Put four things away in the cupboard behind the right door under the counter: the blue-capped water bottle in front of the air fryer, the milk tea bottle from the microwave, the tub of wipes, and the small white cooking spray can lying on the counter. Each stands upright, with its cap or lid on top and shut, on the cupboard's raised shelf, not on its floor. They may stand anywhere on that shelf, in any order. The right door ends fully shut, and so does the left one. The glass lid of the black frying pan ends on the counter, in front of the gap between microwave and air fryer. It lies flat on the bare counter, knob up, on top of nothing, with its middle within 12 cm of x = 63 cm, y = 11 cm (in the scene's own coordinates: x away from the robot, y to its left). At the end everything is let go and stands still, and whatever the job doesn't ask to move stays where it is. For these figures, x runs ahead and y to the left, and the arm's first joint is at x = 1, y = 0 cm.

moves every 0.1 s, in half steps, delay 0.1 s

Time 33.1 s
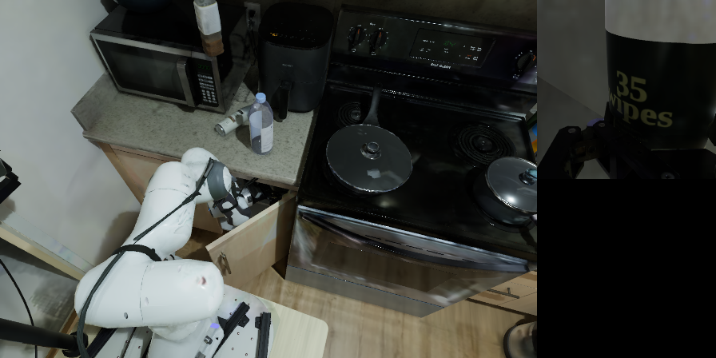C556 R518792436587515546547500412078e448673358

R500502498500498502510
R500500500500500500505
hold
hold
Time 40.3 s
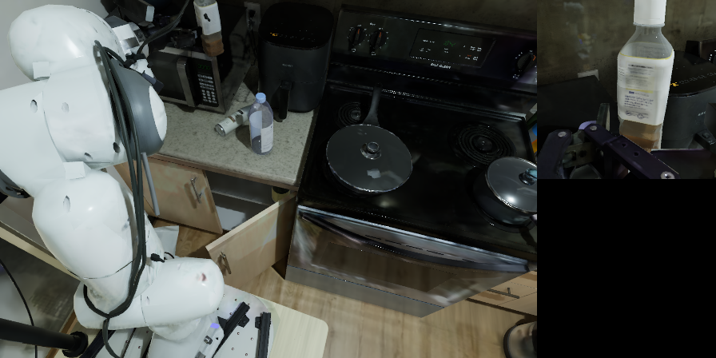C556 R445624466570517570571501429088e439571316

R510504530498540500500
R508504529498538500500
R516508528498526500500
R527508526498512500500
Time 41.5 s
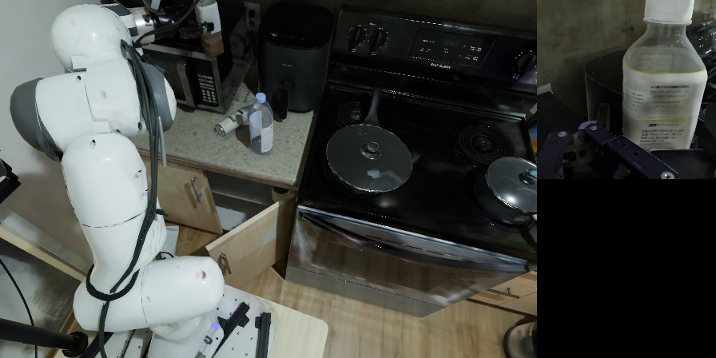C556 R457627477586517549549500413088e436583335

R509504507
R511504508
R509504507
R503502504
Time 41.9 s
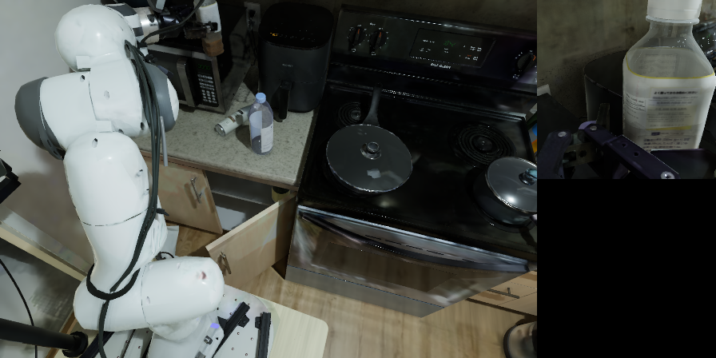C556 R460627478586517549549500413088e437584336

hold
hold
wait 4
R498500500500500500460
R498500500500500500460
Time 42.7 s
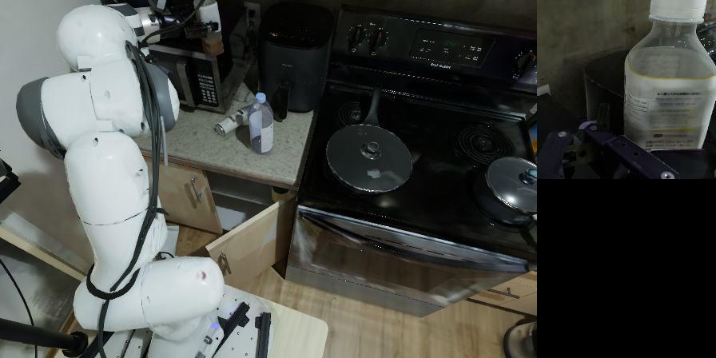C556 R459627478586517549550500413084e437584336

R500500500500500502460
R502500500500500502460
R500500500500500500460
R500500500500500500460
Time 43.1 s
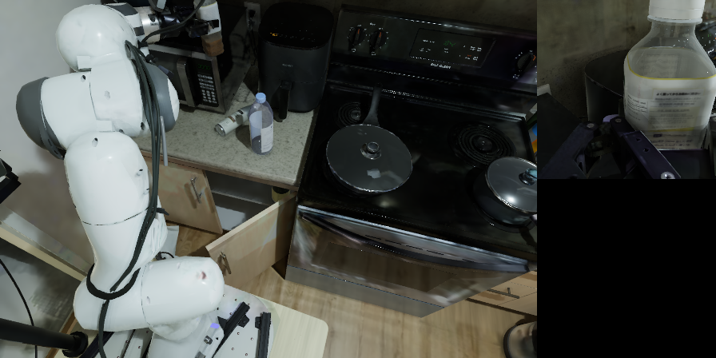C556 R459627479586518549549500413056e437584336

R500500498500500500460
R500500498500500500460
hold
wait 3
R495478493
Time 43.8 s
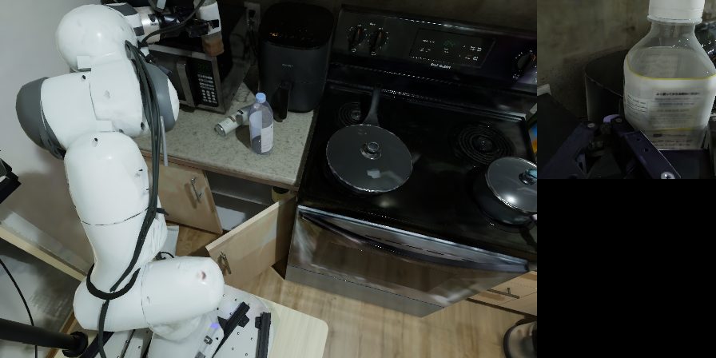C556 R459627478586517549549500413056e437583335

R490458487
R488458472
R489476462498502500490
R491504448498504500490
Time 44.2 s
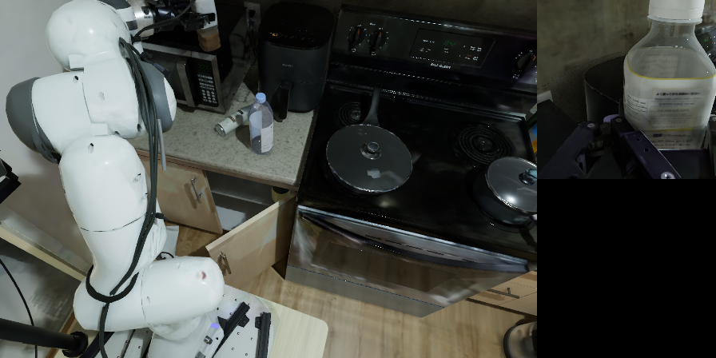C556 R457621473586518548549499413056e437580331

R492510438
R493518432500504500490
R495522433
R496532439502504500490
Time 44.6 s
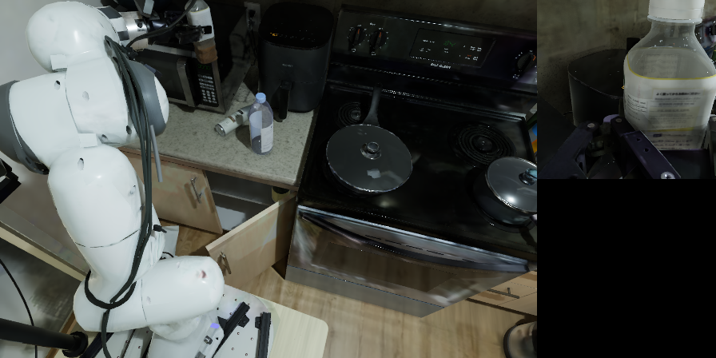C556 R456625461587518546547499412056e437575324

R498538441
R500540443500502498490
R499540447500502498490
R499540447
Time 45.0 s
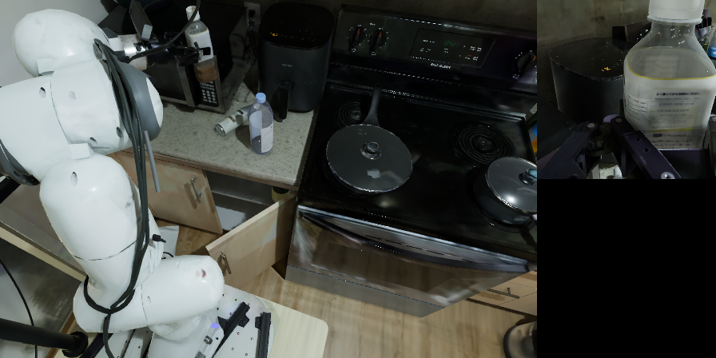C556 R456634449588517545545499411056e437572318

R499542449502504500490
R501544450
R498546451
R502546452
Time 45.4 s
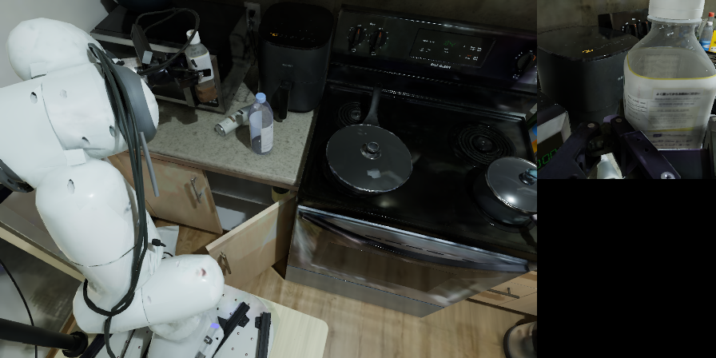C556 R455645438588517543544499410056e437571316

R502544452502502500490
R502544454
R500548454500504500490
R502548454
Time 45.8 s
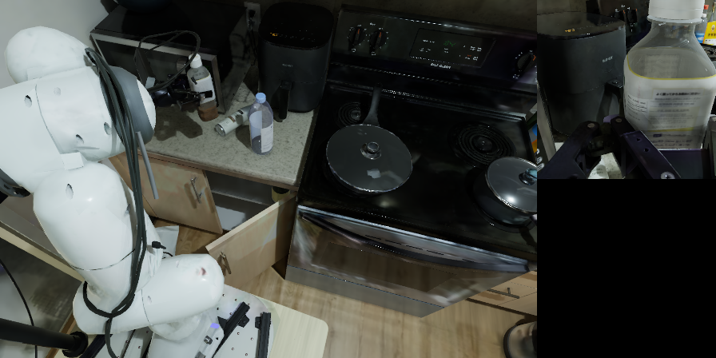C556 R456657427589517542543500410056e436570314

R502548456
R502550456
R504550456502504498490
R502548458
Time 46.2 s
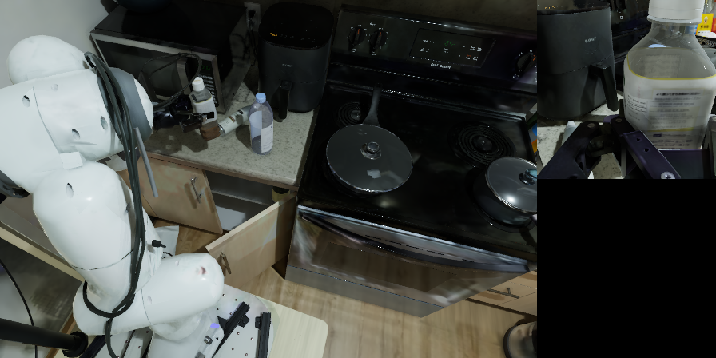C556 R457666418590517541542500409056e435571315

R501550460
R504552458
R506550456
R506550458500502500490
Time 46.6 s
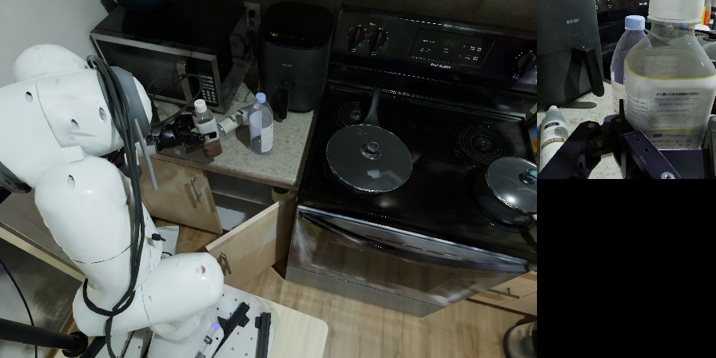C556 R458678409590517540541500409056e434572318

R505552460
R507552463500504500490
R507554463
R509554465
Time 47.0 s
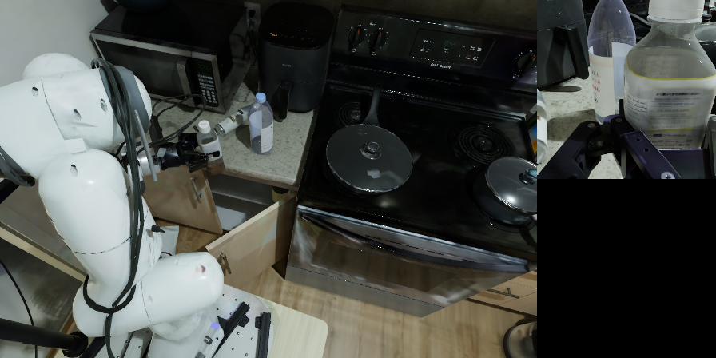C556 R460689400591517539539499408056e432575322

R511554465
R512556469500502498490
R514558474
R515560480
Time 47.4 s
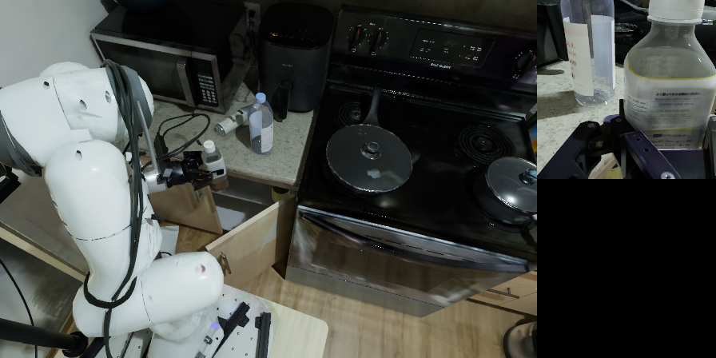C556 R463702392591517538538499408056e430580329

R519560482502502500490
R522560489
R521562493
R523566497502502502490
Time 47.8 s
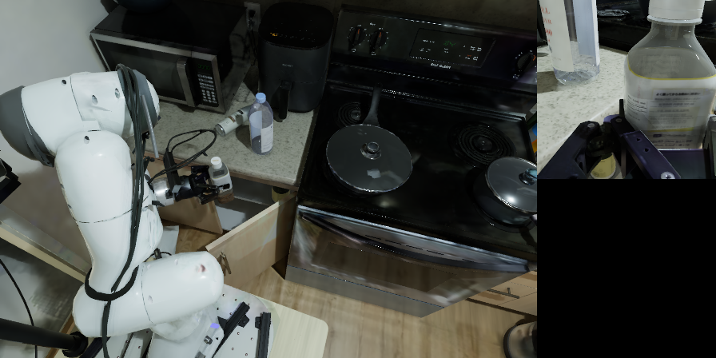C556 R467715388591517537538499407056e428588338

R525566497
R526564503
R527566506500502502490
R527568512
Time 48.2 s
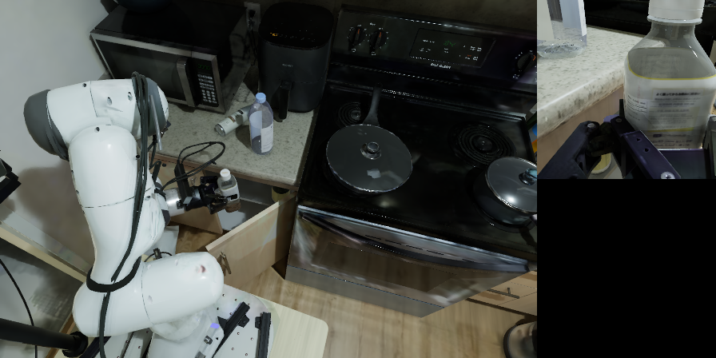C556 R472729387592519536536500407056e428599347

R526566516502500502490
R520550513
R518550515502500502490
R519554523501500504490
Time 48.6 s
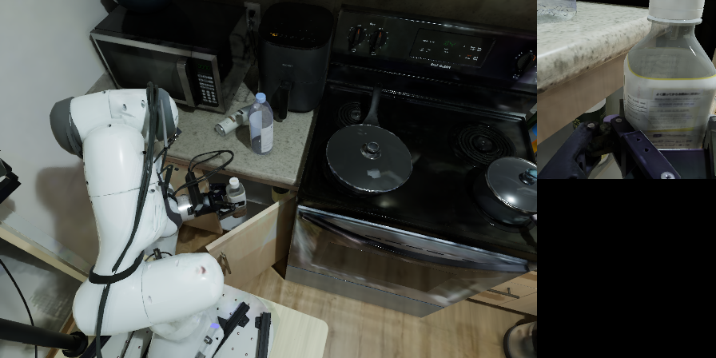C556 R477740389591520536536501407056e429609353

R525566524499498504490
R523568521
R517566524502496502490
R512566528
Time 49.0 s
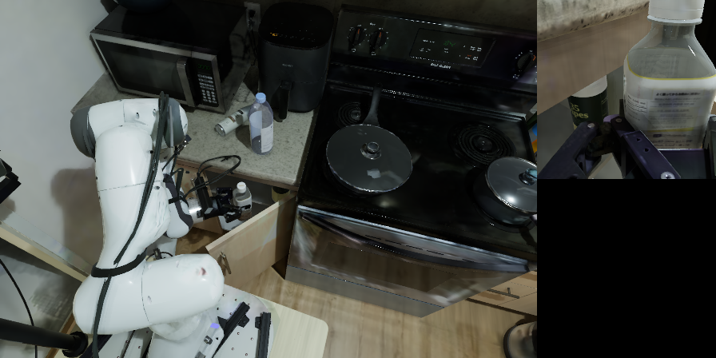C556 R481754393590522537538502407056e430620358

R515566526502496498490
R512566530
R508564529
R500560530501500496490
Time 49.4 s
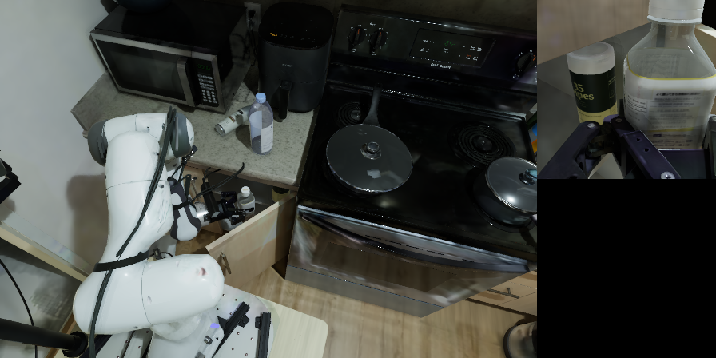C556 R483768397590522539539503408056e430634361

R494562531499504492490
R492552529499504492490
R492546517501506494490
R493536507
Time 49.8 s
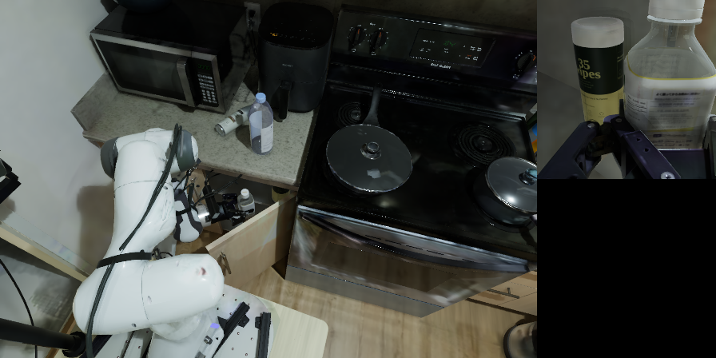C556 R482779401591519537537501407056e430648362

R495532507501504496490
R495526505
R497520508
R499514510
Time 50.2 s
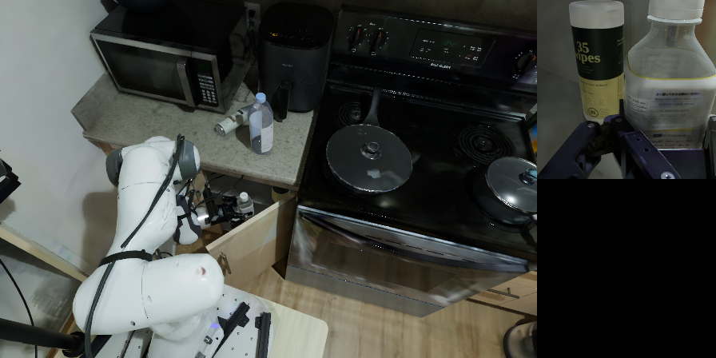C556 R481786402592518536536500407056e429655361

R501514510
R501514508500498498490
R501514506
R501512510
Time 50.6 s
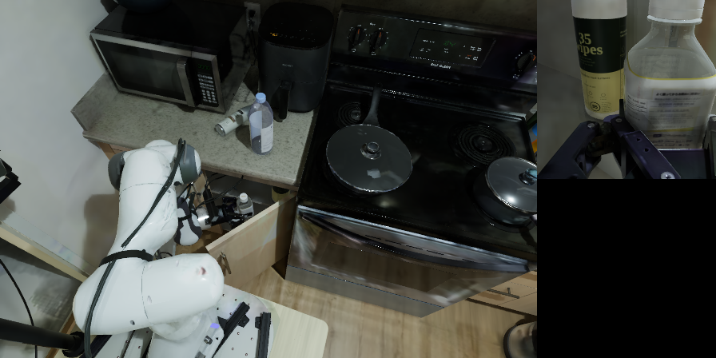C556 R481788403592518536537500407056e429658361

R501510510
R501504508
R501500504
R501498506
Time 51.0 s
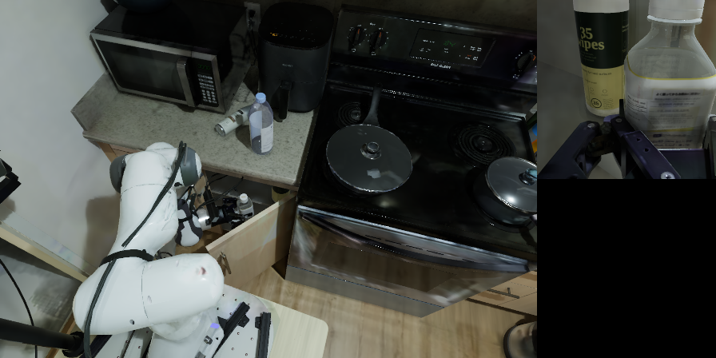C556 R480790403592518536537500407056e429660360

R501498506
R501498504
R500500502
hold
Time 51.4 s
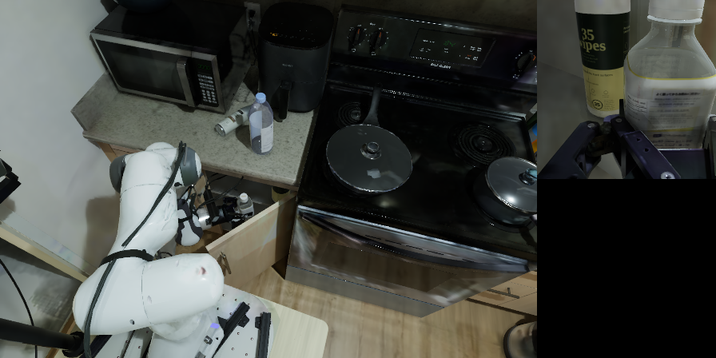C556 R481790404592517536537500407056e429660360

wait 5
R508500527500494500490
R515500554500488500490
R521502569500484500490
R520504563500484500490
R516504563500482500490
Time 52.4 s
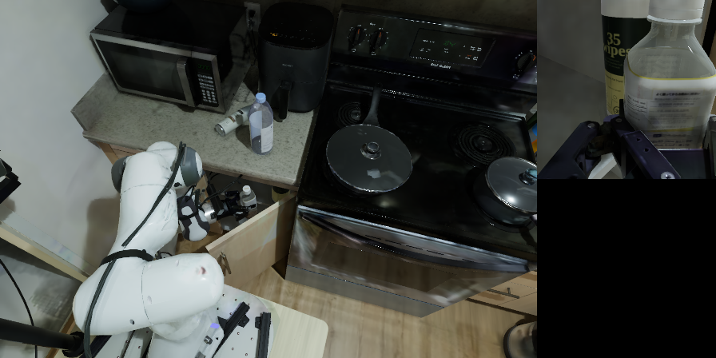C556 R484789418587516547548500412056e430661360

R514502564500480502490
R511502566500476502490
R509502566500474500490
R505502565500472500490
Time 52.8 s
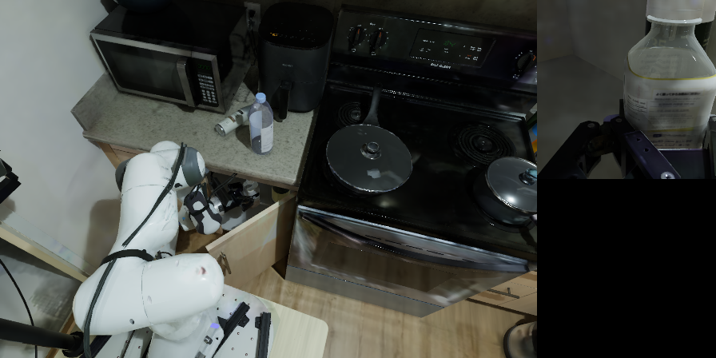C556 R486789430579517559560500420056e432662360

R499502566500470500490
R497502566500468502490
R497502566500468502490
R494504562500470502490
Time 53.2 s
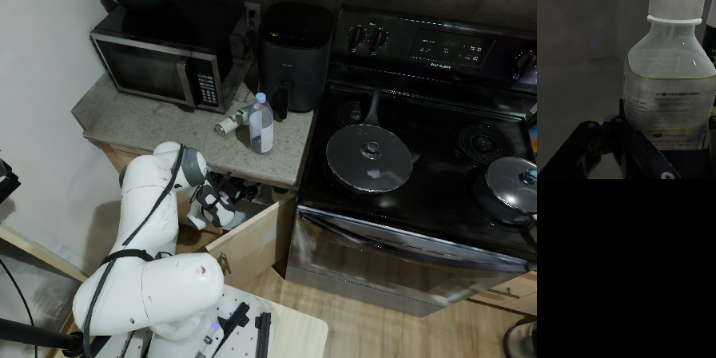C556 R485789444563517575577500436056e433665360

R488502559500472500490
R481504554500476500490
R479504550500480502490e522514499
R488502531500488502490e524506501
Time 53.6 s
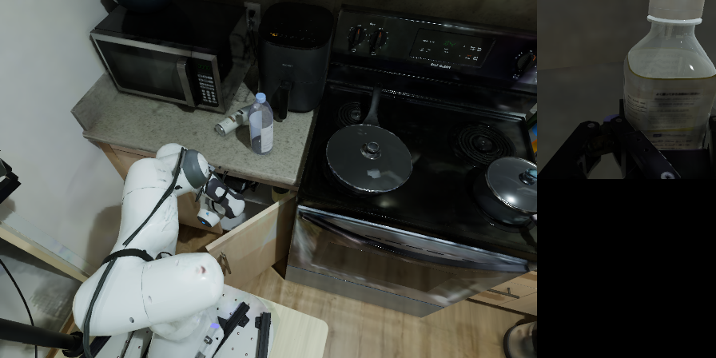C556 R481790456549517586587500451056e435667359

R495502524500492502490
R491502523500492500490
R482502528500490500490
R491502519500492500490
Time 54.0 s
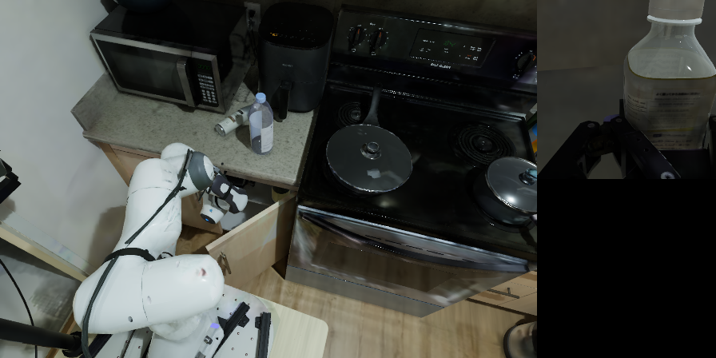C556 R479789461543517588590500456056e437669359

R498506512
R496508512500496502490e520508501
R496510512500496500490e520510499
R503506506
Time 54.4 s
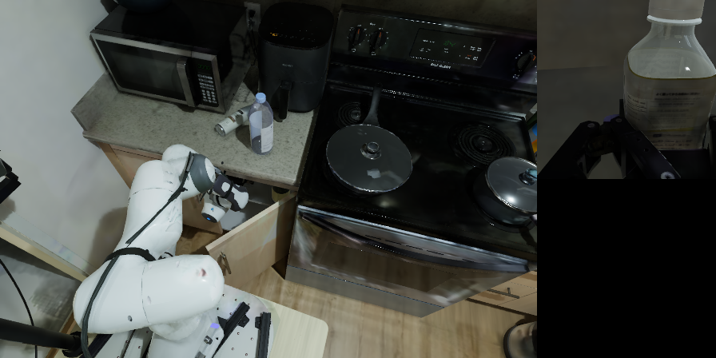C556 R478791464540517590591500459056e438671359

R504508503
R496512499
R500512500
R504506501
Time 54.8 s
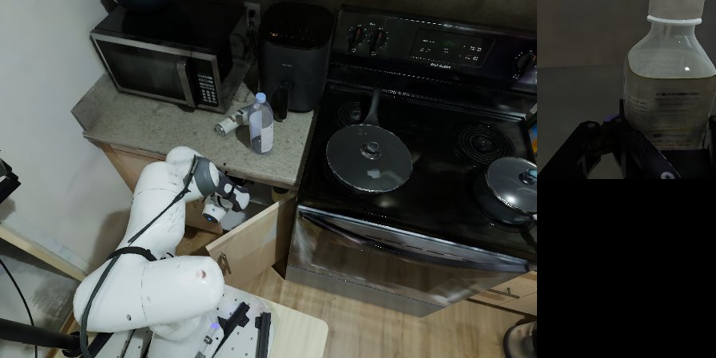C556 R477793464540517590592500460056e440673358

R506502501
R504502499
hold
hold
R502500498500500502518
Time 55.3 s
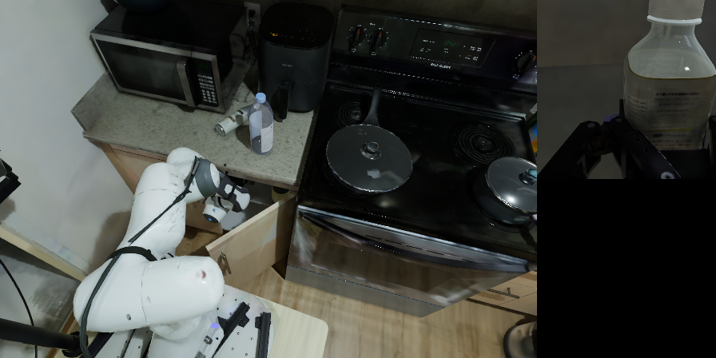C556 R477793464540517590591500460056e440673358

R502500498500500502518
R502500500500500500518
R500500500500500500511
hold
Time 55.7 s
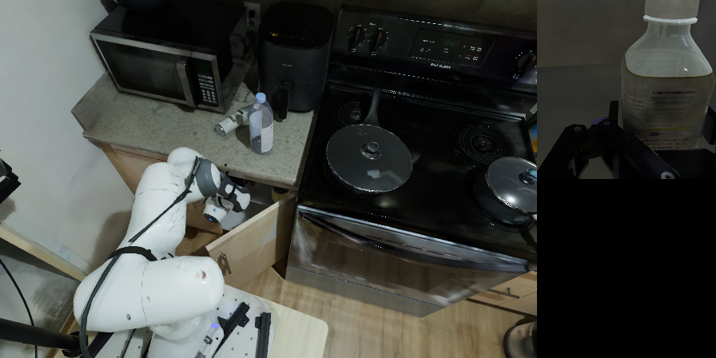C556 R478793464540517590591500459074e440673358

hold
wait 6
R494500473498494502500
R487498446496486503500
R488500426487496506500
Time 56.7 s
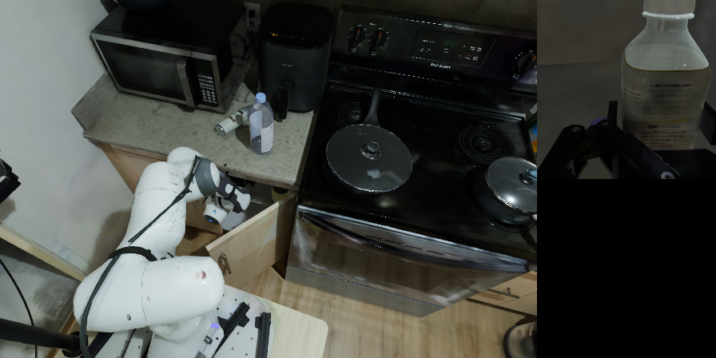C556 R477793459536519591593501464074e439670359

R492502426481508508500
R494500457485510506500
R510506467491518505500
R521518464491528507500e504492503
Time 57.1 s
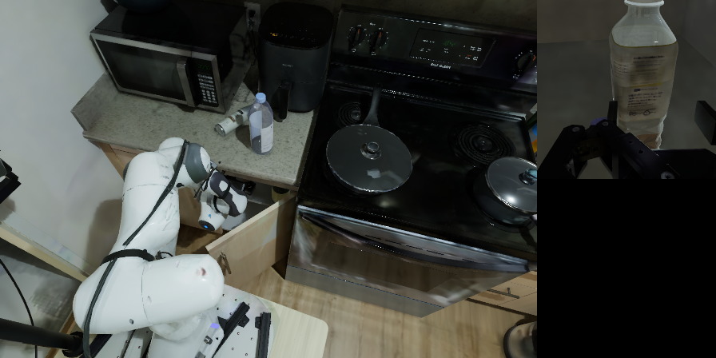C556 R476794448541530586590502457074e436660361

R520520456489536505500
R520514458489538505500
R527514449490540501500
R530512445490538497500
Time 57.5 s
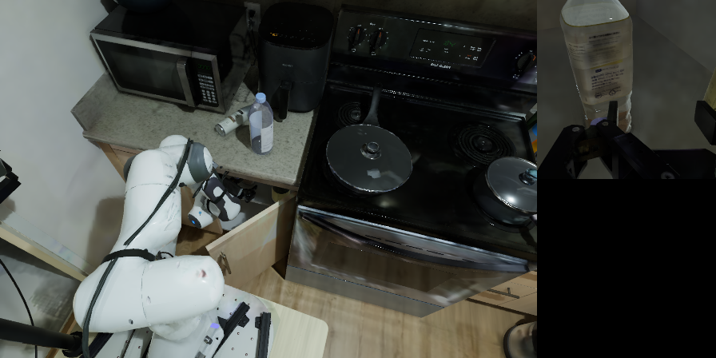C556 R481798438561538570575501434074e437659362

R526508439495538493500
R521508434497538494500
R512506427499536494500
R506504426501534496500
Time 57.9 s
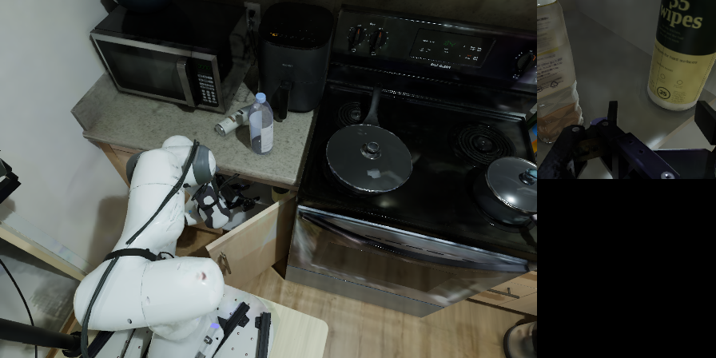C556 R485799425579537550554497416074e438660362

R500502443500524498500
R489498446502518500500
R482492439504520503500
R481490447502516502500
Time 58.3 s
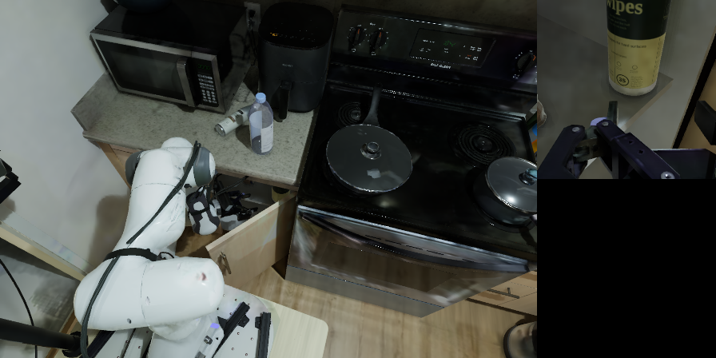C556 R484799412586536537540499408074e438659362

R474480456503510504508
R472476452505508507508
R474476454503506506505
R475460460503502508500
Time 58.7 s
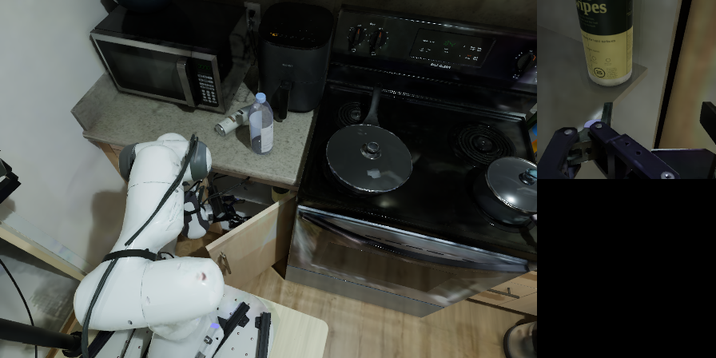C556 R477795403586539533535503406082e436650363

R477450459504500513500
R476420450506496517500
R480404455506494517500
R483396463504498513500
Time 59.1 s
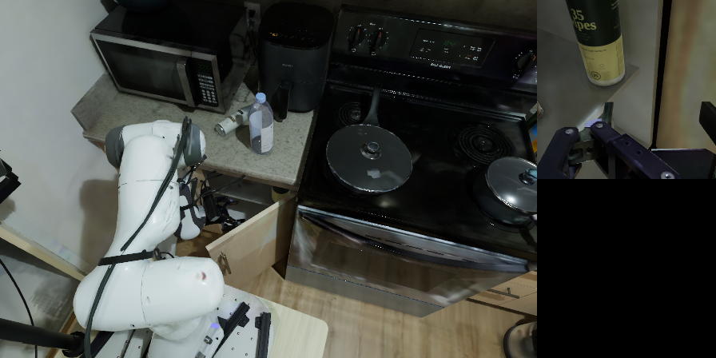C556 R472780395581546537536510407081e435633361

R479396473503502506500
R475396478502504498507
R475394474501504494507
R477392475499502492505
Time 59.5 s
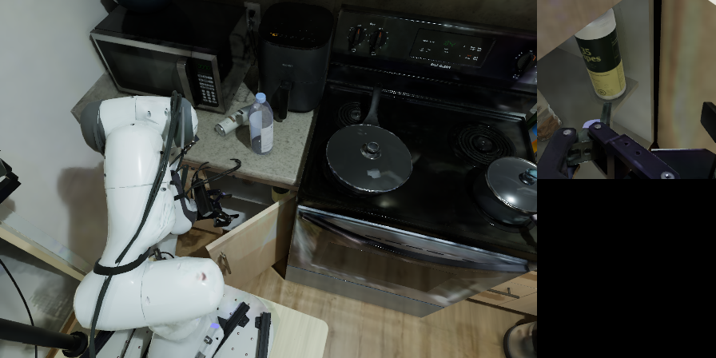C556 R467758391581546537535513407088e435611355

R481392477499502490500
R488390484500502488500e481418443
R487392488500500488500e484422437
R494394501500498488500
